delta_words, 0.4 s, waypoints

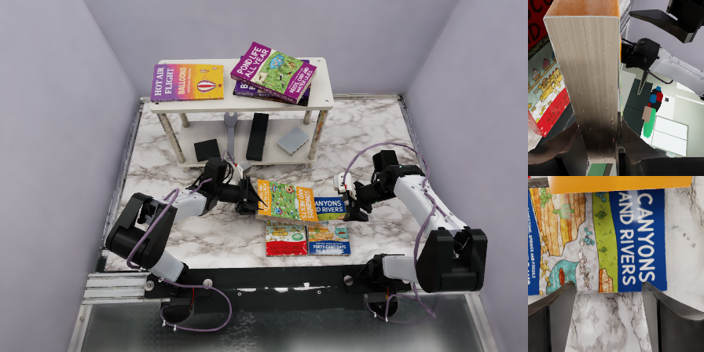R 262 851 359, -67 74 2, 4 1 100, 65. L 5 834 351, 95 32 0, 32 -94 8, 21. Camera 945, 0 87 49, 100 0 0

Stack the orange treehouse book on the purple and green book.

R down 1 tipaway 0 open 1 L up 48 away 8 tipaway 3 cw 1 tipright 5 close 21
